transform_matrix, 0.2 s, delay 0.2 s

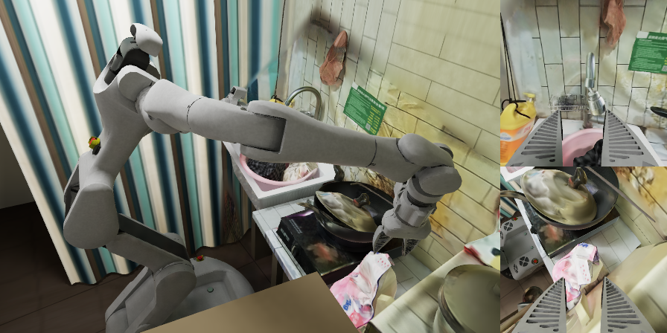R 500 -536 305, 13 23 -97, 87 -50 0, 65. L 547 306 324, 97 2 -26, 2 -100 0, 75. Base. Camera -94 -1000 1021, 32 76 -56, 92 -39 0
right matrix: 0.479 0.868 0.127 0.500 0.838 -0.496 0.227 -0.536 0.260 -0.002 -0.966 0.305; gripper: 0.065
left matrix: 0.257 0.022 0.966 0.547 0.003 -1.000 0.022 0.306 0.966 -0.002 -0.257 0.324; gripper: 0.075
base: 0.000 0.000 0.000

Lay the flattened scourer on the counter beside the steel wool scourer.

right matrix: 0.478 0.869 0.128 0.500 0.838 -0.495 0.229 -0.535 0.262 -0.002 -0.965 0.305; gripper: 0.066
left matrix: 0.347 0.034 0.937 0.565 0.016 -0.999 0.030 0.378 0.938 0.004 -0.347 0.310; gripper: 0.081
